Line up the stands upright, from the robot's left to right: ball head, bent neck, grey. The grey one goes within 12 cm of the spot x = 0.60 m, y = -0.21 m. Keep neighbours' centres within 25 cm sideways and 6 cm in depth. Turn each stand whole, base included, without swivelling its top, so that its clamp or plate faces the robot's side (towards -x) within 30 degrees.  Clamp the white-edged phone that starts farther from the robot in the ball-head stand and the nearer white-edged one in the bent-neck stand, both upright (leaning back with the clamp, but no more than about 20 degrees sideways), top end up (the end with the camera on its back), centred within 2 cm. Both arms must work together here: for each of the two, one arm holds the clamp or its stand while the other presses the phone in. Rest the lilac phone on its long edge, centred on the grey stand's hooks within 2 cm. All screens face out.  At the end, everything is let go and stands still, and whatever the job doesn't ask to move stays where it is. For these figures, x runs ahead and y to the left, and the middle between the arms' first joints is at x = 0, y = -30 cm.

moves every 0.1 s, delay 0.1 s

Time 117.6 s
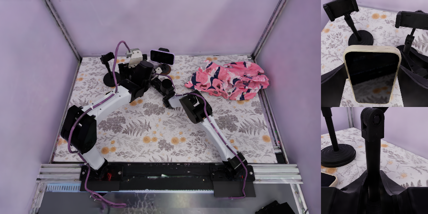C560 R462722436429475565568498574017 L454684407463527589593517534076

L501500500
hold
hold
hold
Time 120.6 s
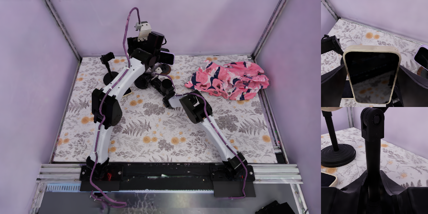C560 R462722436429475565568498574017 L462673434455528585589521541076

R502557496486500490490 L497503506500498501490
R502557496486500490490 L500500505501500500490
R502557497486500490490 L504500506501503499490
R503557497486500490490 L508501507501505498490
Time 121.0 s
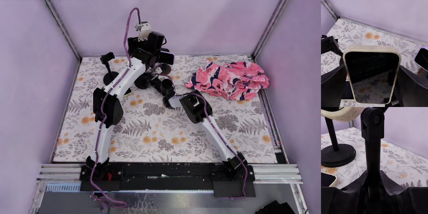C560 R462722436429475565568498574017 L462674435454528584589521541076

R503557497486500490490 L514502507501508496490
R502557497486500490490 L516503507500509496490
R502557496486500490490 L516503506500509496490
R502557496486500490490 L519503506500509495490
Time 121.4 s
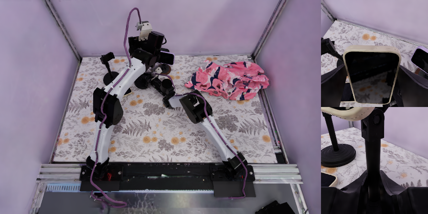C560 R462722436429475565568499573017 L463674436457528586590520539076

R502557497486500490490 L522503506501510494490
R502557497486500490490 L524503506501510493490
R502557497486500490490 L524503507501510493490
R502557496486500490490 L525503506501510493490
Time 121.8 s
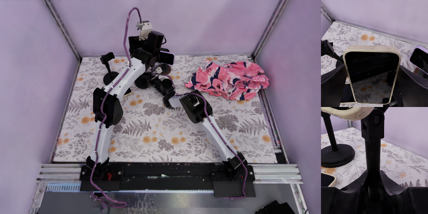C560 R463722436429475566568499573017 L464674437459528587591520537076

R501557496486499490490 L528503507501510492490
R501557496486499490490 L530503507501510492490
R501557496486499490490 L529503506501510492490
R501556496487499490490 L529503506501510492490
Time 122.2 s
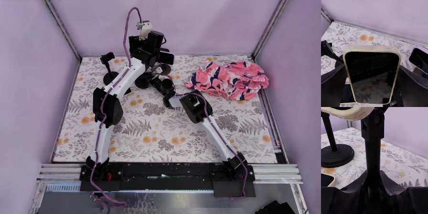C560 R463722436429475566569499573017 L464674437460528587591520536076

R500557495486499490490 L528503506501509492490
R501557496486499490490 L528503506501509492490
R500557495486499490490 L528503506501509493490
R500556495487499490490 L528503506501509493490
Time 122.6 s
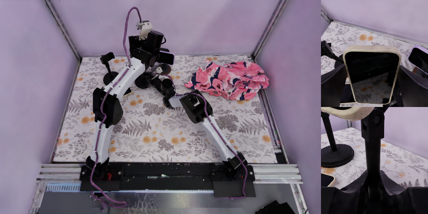C560 R463722437429475566569499573017 L464674438460529587592520535076

R500556495487499490490 L527503505502508493490
R498557494487498490490 L524503503501507494490
R497557493487498490490 L520502502501506495490
R497557493487498490490 L515502501501504496490
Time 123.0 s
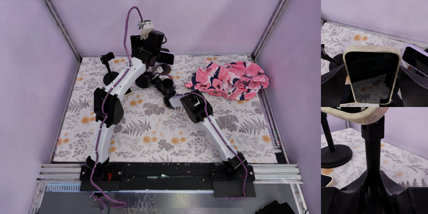C560 R464722437430475567569499572017 L468674439465530589594517531076

R497557493487498490490 L510502500501502497490
R497557493487498490490 L504501500
R497557493487498490490
R497557493487498490490
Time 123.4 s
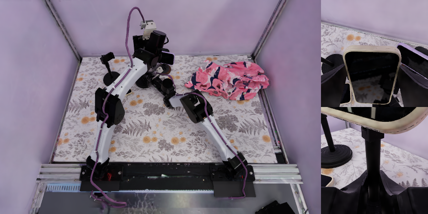C560 R464722437430475567569499572017 L471675439469530590595513528076

R497557493487498490490
R497557493487498490490
R497557493487498490490 L499493501502502498490
R497557493487498490490 L500486502504504496490
R497557493487498490490 L500487503504505495490
R497557493487498489490 L498486502504506496490
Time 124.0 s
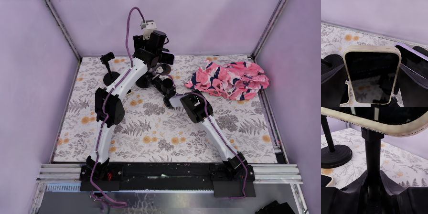C560 R464722437430475567569500572017 L472675439471530591596512526076

R497557492487498489490 L494485500504506496490
R496557492487498489490 L491485500503505497490
R496557492487498489490 L491485500503506497490
R496557492487498489490 L491485500503506498490
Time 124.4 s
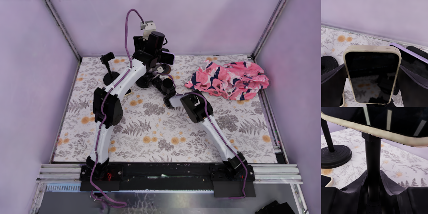C560 R464722437431475567570500572017 L473676440477530592597507522076

R495557492487497489490 L491485500503507498490
R495558492487497489490 L490485500502507498490
R495557492487497489490 L489486500502507498490
R495557492487497489490 L488486499502506499490
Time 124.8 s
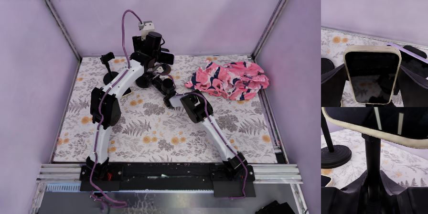C560 R464722437431475568570500572017 L473676441482530594598504517076

R495557492487497489490 L486487499502505499490
R495557492487497489490 L483488499502505500490
R495557492487497489490 L479490500501503501490
R495557492487497489490 L474492500
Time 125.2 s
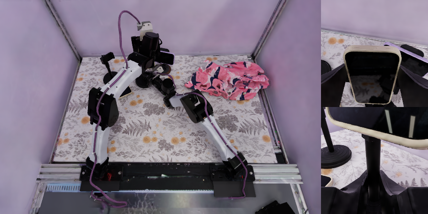C560 R464722437431475568570500572017 L473676441488530595599501513076

R495557492487497489490 L472492500500499503490
R495557491487497489490 L470492500500498504490
R495549492489497491490 L470491498500497505490
R494540493491497492490 L469490496500497505490
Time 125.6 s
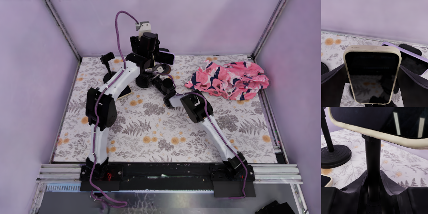C560 R464722437431475568570500572017 L473677441491530595600499510076

R494541493491497492490 L469490495500497505490
R494534493493498494490 L470491495500497505490
R494529494494498495490 L470491495500496506490
R494525494495498496490 L470492495499496506490
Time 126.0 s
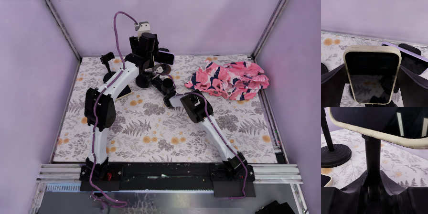C560 R464722437430475567570499572017 L473677441492530595600498509076

R494525494495498496490 L470491495499496506490
R494521495495498497490 L470492495499496507490
R493519495496498497490 L470492495499496507490
R493516495497498497490 L471493495499496507490
R494513495498498498490 L475493495499496506490
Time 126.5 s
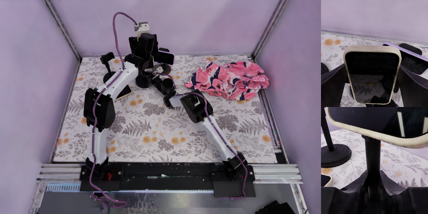C560 R464722437430475567570499572017 L471677440492530595600499509076

R493511495498498498490 L484493497499497504490
R494510496498498499490 L487493497500497504490
R494510496498498499490 L487493497500497504490
R494510496498498499490 L488493497500497504490
R494510496498498499490 L488493497500497504490
R494510496498498499490 L490494497500497503490
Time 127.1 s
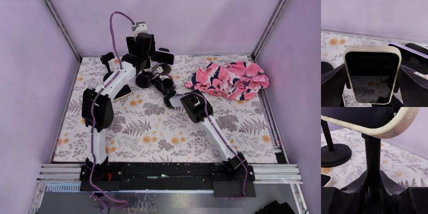C560 R464722437430476567569498572017 L469677440491531595600500509076

R494510496498498499490 L491494497500498503490
R495509497 L493494498500498502490
R497509498 L495494499
R498509500 L496494500
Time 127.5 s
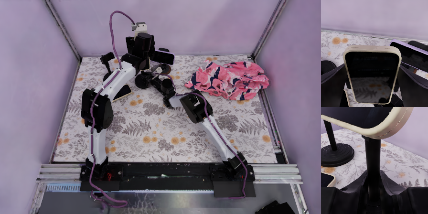C560 R463722436429476566568498573017 L468677439490532594600503509076

R499509501 L497494500
R500509501 L497494501
R500509501 L497494501
R500509501 L498494501
R500509501 L498494501
R500509501 L498494501502499500514
R500509501 L498494501502499500511
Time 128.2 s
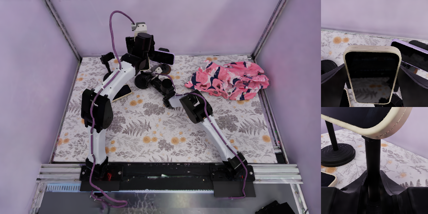C560 R463722436428476566568498573017 L467677439490533594600503509076

R500509501 L498494501502499500511
R500509501 L502501503
R500509501 L504514505
R500508501 L505521505496501500500
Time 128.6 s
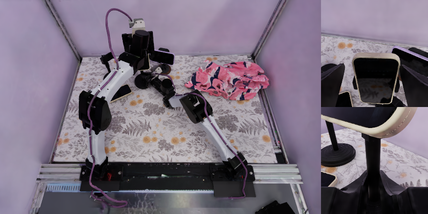C560 R462722436428476565568498574017 L465669438488527596599503512086

R500508501 L505524504495501500500
R500507501 L505524504495501500500
R500507501 L505524504495501500500
R500507500 L505519500496501500500
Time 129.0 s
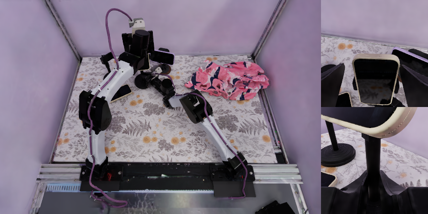C560 R462722436428476565568498574017 L466670439488527596599503512086

R500507500 L504510496497501500500
R500507500 L503498489
R500507500 L503493484
R500507500 L503487477
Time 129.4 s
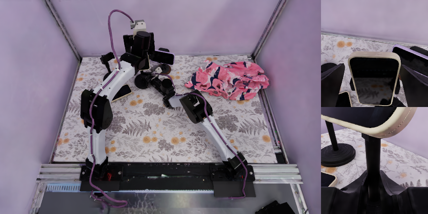C560 R462722436428476565568498574017 L466673439488529595599504512086

R500507500 L501481472
R500507500 L502476468
R500507500 L501471467
R500501500 L499476471
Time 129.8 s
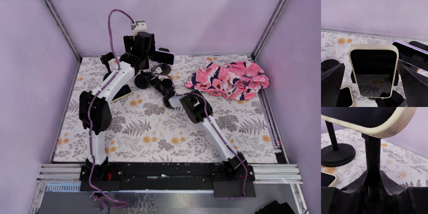C560 R462722436428476565568498574017 L467671435489530595599504511086

R500495500 L497484476500499499500
R500484500 L496491480
R500474500 L497495482
R500464503 L498494482
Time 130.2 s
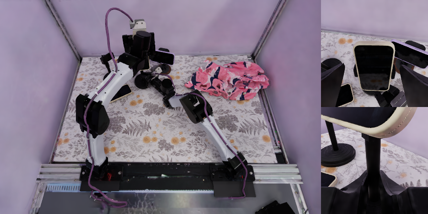C560 R462722436428476566568498574017 L467667432489530595599503510086

R499455506500501500490 L498491482
R497449515502503501490 L497489483
R496444523504505503490 L497489485
R494444530507506504490 L496489486
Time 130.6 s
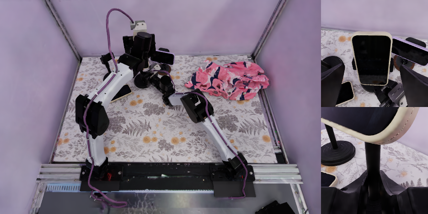C560 R461722438427484567568500574017 L468667430489530595599504510086

R496446534510508507490 L497491487
R498454531513508508490 L497491487
R502460527514508509490 L498491489
R505469519513507508490 L498493493
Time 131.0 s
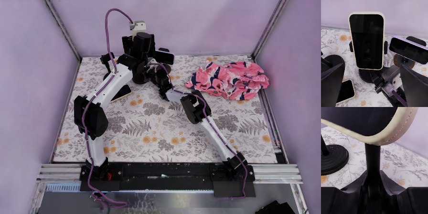C560 R458722445429487569570501572017 L467666428489530595599504511086

R507476514512506507490 L499498497
R508477510511505506490 L499505500
R509482508510505506490 L500507501
R509485508509505505490 L501505501
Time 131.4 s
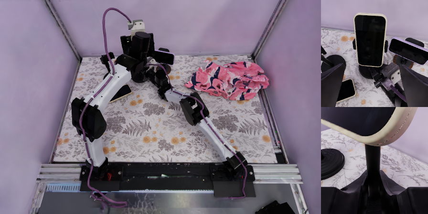C560 R457722448430483570571500571017 L466664426488529595599503511086

R509488507508505505490 L501503502
R509491508506505504490 L501502502
R509491507505505504490 L501502502
R509494507505505504490 L501502502
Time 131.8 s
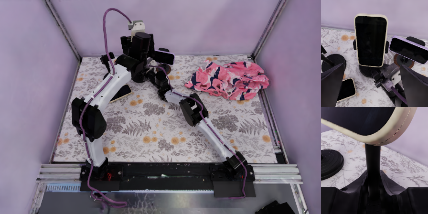C560 R457723448431480569571499571017 L466664426488530595599503511086

R509497507504504504490 L501502502
R509500507504504503490 L501502502
R509501506504504503490 L501502502
R510501506503504502490 L501502502
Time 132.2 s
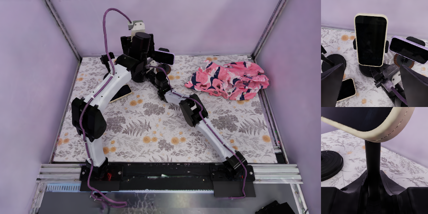C560 R457723448431478569571498570017 L466664426488530595599503511086

R510501506503504502490 L501502502
R509501506503504502490 L501502502
R510501506503504502490 L501502502
R510501506502504502490 L501501502
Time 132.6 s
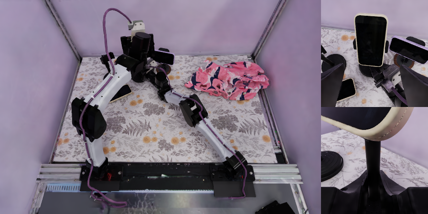C560 R457723448431477569571498570017 L466664426488530595599503511086

R510501506502504501490 L501502501
R510501506502504501490
R509501505502504501490
R507501504502503501490
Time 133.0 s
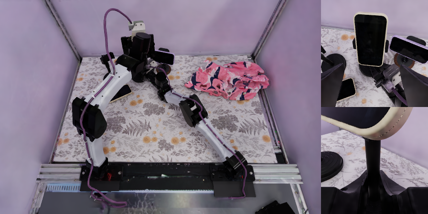C560 R457723448432476569571498570017 L466665427488530595599503511086

R507501504502503501490
R506502503501503501490
R506501504501503501490
R506502504501503501490
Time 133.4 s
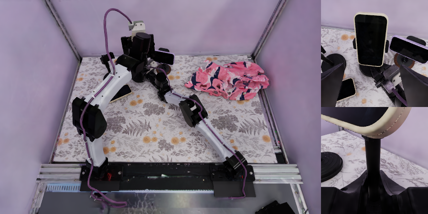C560 R457722448432476569572498570017 L466665427488530595599503511086

R506501504
R506501503
R505501503
R505502504
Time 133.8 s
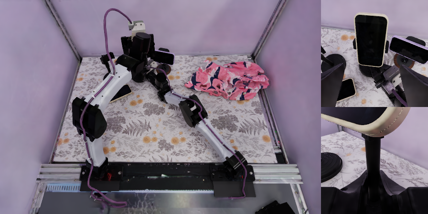C560 R457722448433475569572498569017 L467665427488530595599503511086

R505502503500502500540 L493504497496504502500
R505501503500502500540 L487509495493507504500
R505500503500502500535 L478517490488511506500
R503482502504500502500 L467522485485513509500
R503468500506499503500 L461519480483515510500
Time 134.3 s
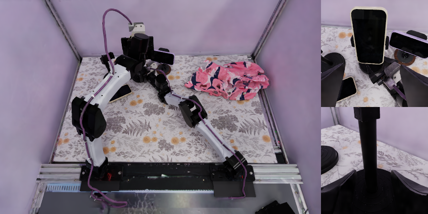C560 R458727449434479572574500568056 L465670427493536593600506505086

R503453498508499504500 L463513477484517510500
R504447498509499504500 L473507478487516508500
R505442496509499503500 L474512476485517509500
R506434494509499503500 L472517475483518510500
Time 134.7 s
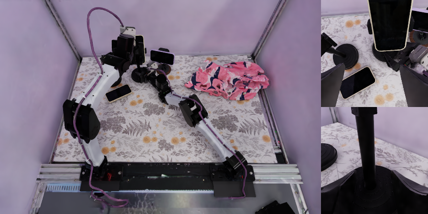C560 R459729449434481573574500567056 L453675424500549587599513493086

R508430491508498502500 L468522474481520511500
R504425493510498504500 L475516477485516509500
R500421496513498507500 L487507481490512506500
R496421498515498508500 L498500484495508503500
